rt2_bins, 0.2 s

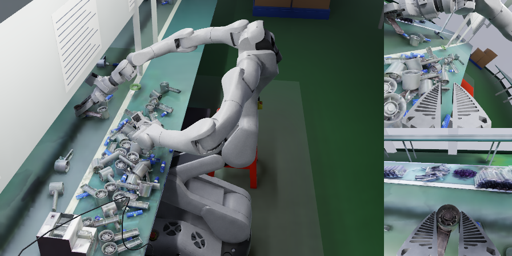R 563 -85 113, 75 10 -66, 13 -99 -1, 57. L 165 35 139, 12 -90 -41, -75 -35 56, 29. Base. Camera -227 1626 1234, 11 -82 -56, -99 -13 0

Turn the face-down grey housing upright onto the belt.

0 130 128 113 129 129 125 162 112 132 118 145 114 108 190 128 128 128
